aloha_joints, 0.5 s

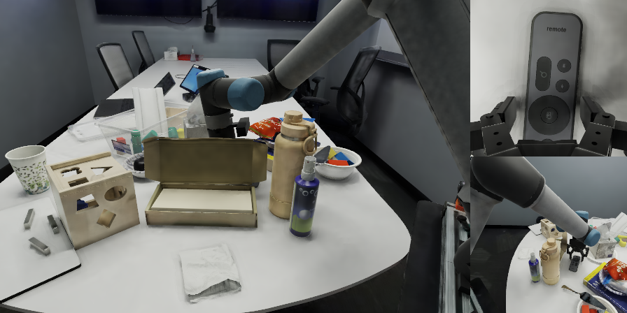R joints -195 -51 94 -124 -97 140, 625 -56 25, -17 -9 -98, -44 90 0, 59. Camera 192 551 437, 51 -75 -43, -82 -57 2
[-3.395, -0.894, 1.634, -2.164, -1.699, 2.440, 0.69]

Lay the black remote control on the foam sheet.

[-3.395, -0.886, 1.642, -2.178, -1.698, 2.441, 0.22]
